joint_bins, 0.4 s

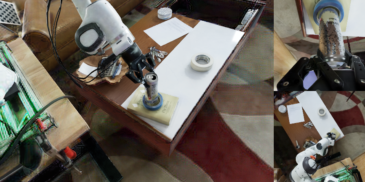R joints 32 71 -28 -126 54 196 44, 448 -227 187, 14 -61 -78, 97 23 0, 53. Camera 153 -582 725, 32 52 -79, 77 -63 -10

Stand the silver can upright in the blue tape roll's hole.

127 134 130 133 129 128 129 153
